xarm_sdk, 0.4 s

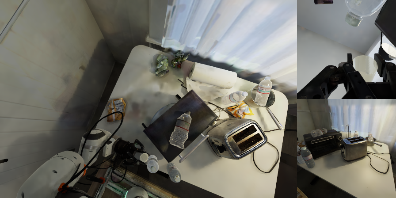R 272 74 225, 9 -93 35, 93 -5 -38, 40. Camera 415 122 898, 19 10 -98, 43 -90 -1
arm.set_servo_cartesian([271.8, 74.4, 224.6, -47.2, 59.3, -135.8])
arm.set_gripper_position(388)

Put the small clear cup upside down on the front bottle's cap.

arm.set_servo_cartesian([241.9, 26.0, 229.5, -24.9, 71.6, -115.3])
arm.set_gripper_position(384)
